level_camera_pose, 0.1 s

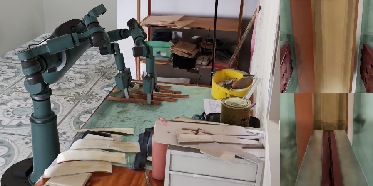R -67 863 2043, 19 98 -5, -25 0 -97, 0. L 56 871 2016, 1 100 0, -26 1 -97, 33. Camera 891, 0 38 92, 100 0 0
R483716761519598495475500403000 L514718754501600500474501403033

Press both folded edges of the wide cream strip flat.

R483715761519598495475500403000
